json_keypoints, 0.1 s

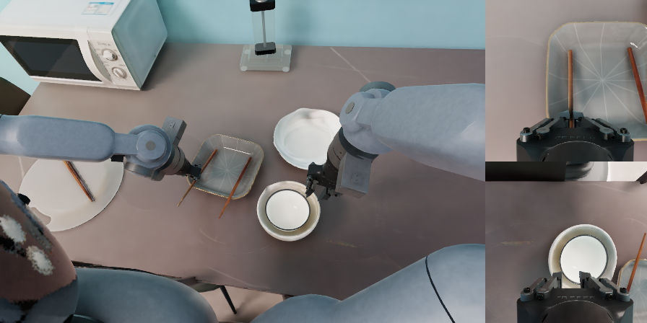R 358 -268 162, 6 25 -97, 17 95 25, 25. L 477 45 40, 31 -10 -95, -30 -95 0, 6. Camera 9 -211 858, 53 13 -84, 7 -99 -11
{"right": {"points": [351.2, -297.7, 278.2, 353.9, -289.3, 156.5, 361.7, -246.6, 167.8]}, "left": {"points": [440.0, 56.4, 153.8, 472.9, 32.3, 40.3, 480.8, 57.1, 40.3]}}

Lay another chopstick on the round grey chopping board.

{"right": {"points": [351.3, -297.7, 278.2, 353.9, -289.9, 156.3, 361.9, -246.1, 168.0]}, "left": {"points": [439.9, 55.4, 165.6, 473.6, 34.1, 52.0, 479.7, 53.2, 52.0]}}
